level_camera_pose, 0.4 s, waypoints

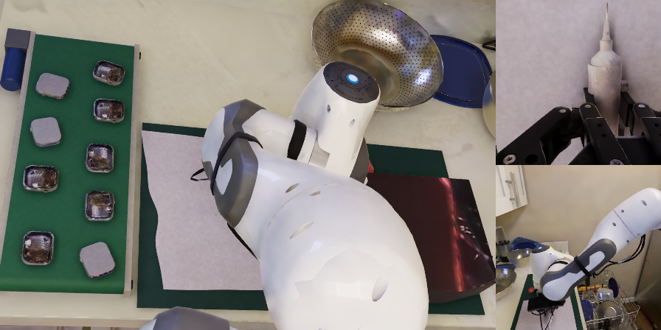R 249 837 452, -1 100 1, -10 -1 100, 27. Camera 859, 21 82 53, 97 -25 0
R562709363499600501490499600027

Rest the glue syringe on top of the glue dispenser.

R567695363500600500492500600000
